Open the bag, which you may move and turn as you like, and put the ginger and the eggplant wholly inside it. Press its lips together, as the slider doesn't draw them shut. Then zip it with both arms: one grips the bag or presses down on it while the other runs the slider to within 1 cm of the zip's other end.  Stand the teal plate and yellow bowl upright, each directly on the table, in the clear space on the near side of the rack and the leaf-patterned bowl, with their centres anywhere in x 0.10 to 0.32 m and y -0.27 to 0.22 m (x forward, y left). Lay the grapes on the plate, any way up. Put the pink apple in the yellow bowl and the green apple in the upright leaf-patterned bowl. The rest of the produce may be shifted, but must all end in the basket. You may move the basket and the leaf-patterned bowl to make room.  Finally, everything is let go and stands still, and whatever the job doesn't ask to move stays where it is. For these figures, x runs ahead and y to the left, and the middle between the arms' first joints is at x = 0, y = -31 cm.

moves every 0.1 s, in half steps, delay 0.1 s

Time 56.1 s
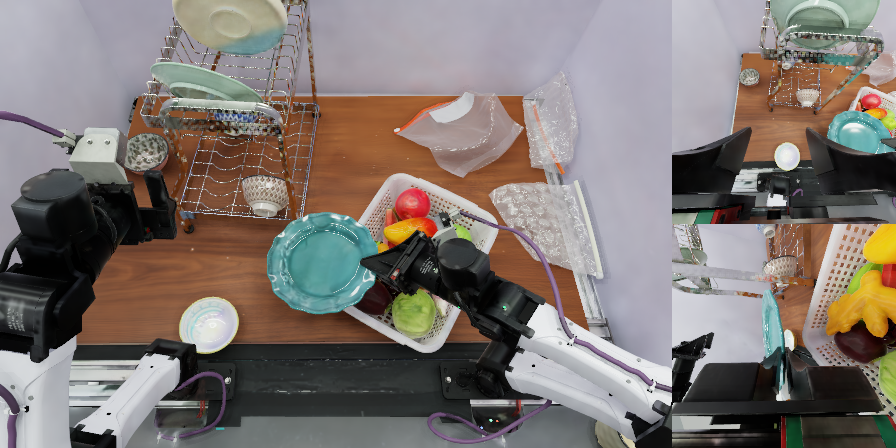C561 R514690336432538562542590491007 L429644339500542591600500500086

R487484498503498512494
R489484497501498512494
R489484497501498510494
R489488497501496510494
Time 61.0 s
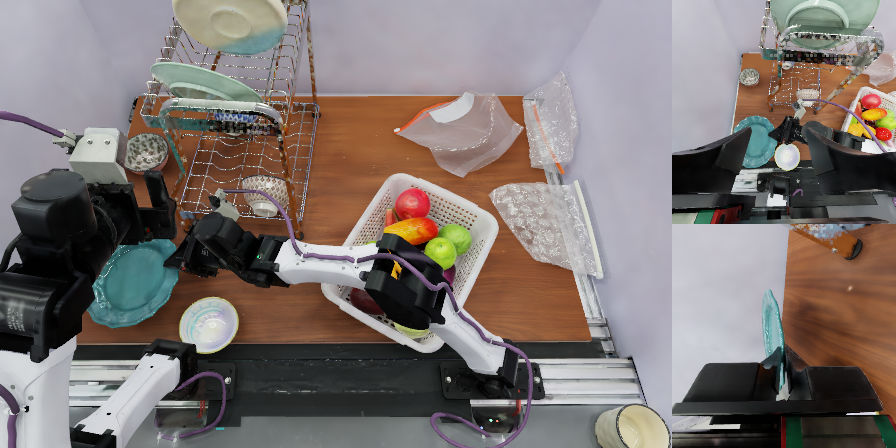C561 R417711344418545534551585510007 L429644339500542591600500500086

R473526516503494495494
R476524517
R485518519
R485506521
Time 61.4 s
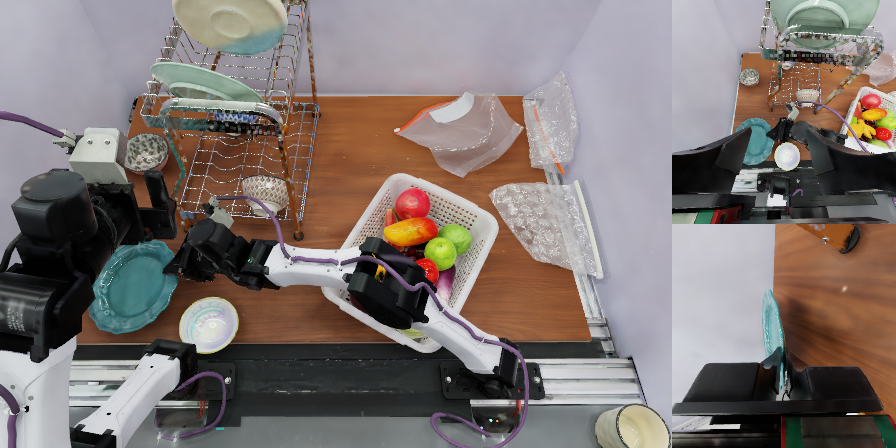C561 R414721344419549532554583511007 L429644339500542591600500500086

R486496523504500505494
R486488523504500507494
R486478523505500509494
R483470522505500511494
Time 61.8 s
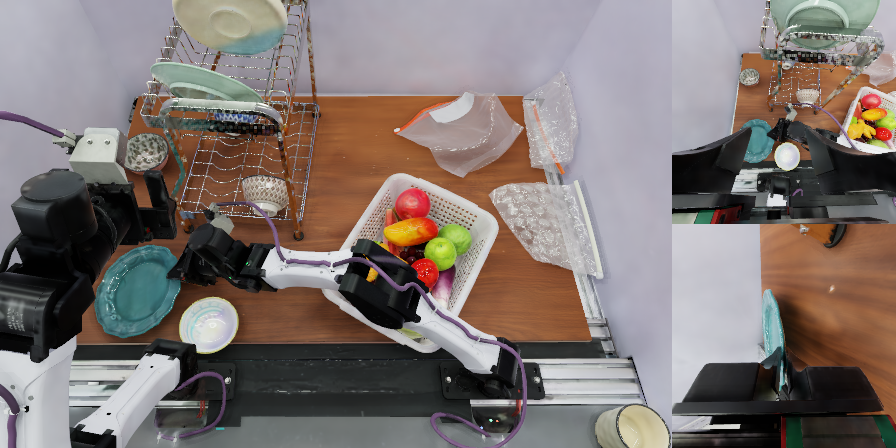C561 R413728345420551531556582510007 L429644339500542591600500500086

R481466522507500510494
R481466522507500510494
R483470522507500510494
R485470521505500509494
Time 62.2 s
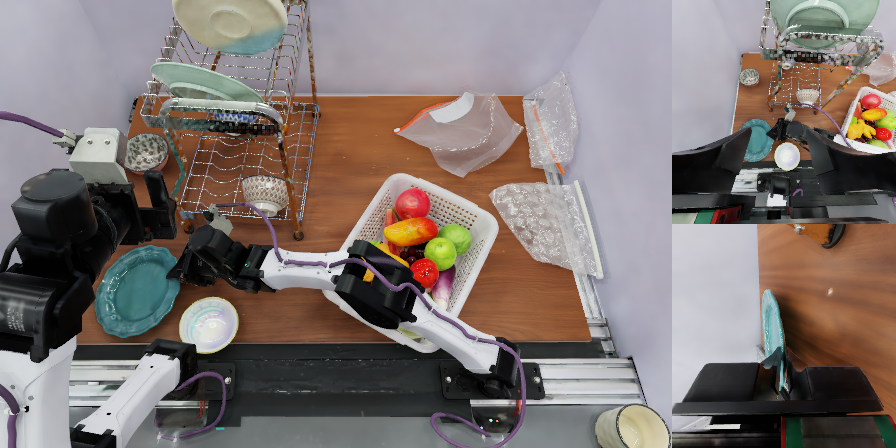C561 R412729346420550531556582510007 L429644339500542591600500500086

R489468520505500509494
R491468519504500507494
R495468518504500507494
R495466518504500505494
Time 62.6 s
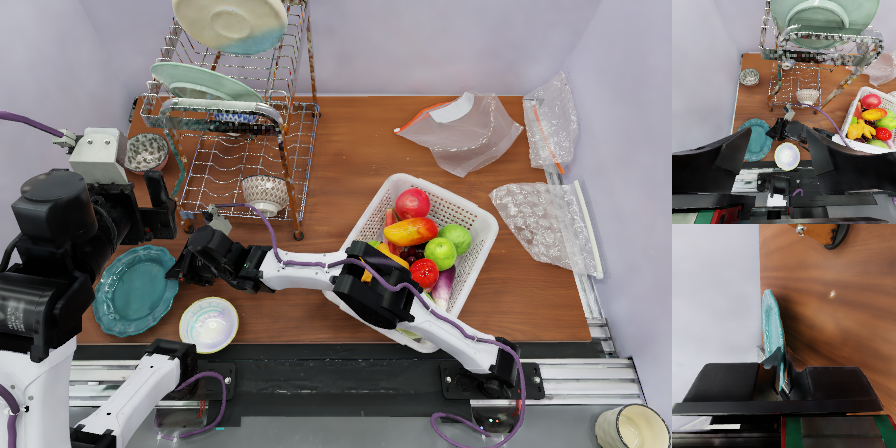C561 R411730346419549531555583510007 L429644339500542591600500500086

R494466516504500505494
R494468516504500505494
R497474511
R499486502
R501496496
